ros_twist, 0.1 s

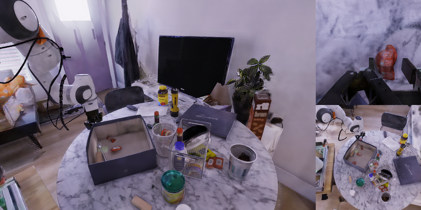R 474 378 24, -1 0 -100, 91 42 -1, 48. Camera 140 -434 571, 67 59 -45, 65 -76 -4

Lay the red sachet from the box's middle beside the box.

twist: {linear: {x: 0.002, y: 0.001, z: 0.206}, angular: {x: 0.01, y: -0.01, z: 0.23}}
gripper: {position: 0.048}
